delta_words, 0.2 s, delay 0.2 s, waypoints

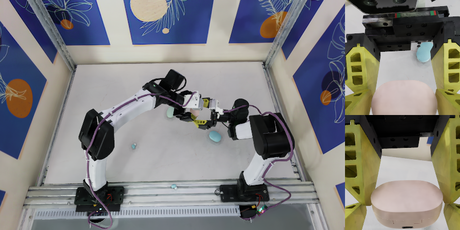R 95 795 491, -99 0 16, 15 -18 97, 76. L 89 774 489, 73 68 3, -17 23 -96, 60. Camera 961, -1 86 52, 100 1 0

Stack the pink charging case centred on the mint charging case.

R right 39 near 7 tipaway 1 open 1 L left 22 up 2 away 14 cw 1 tipright 1 close 6
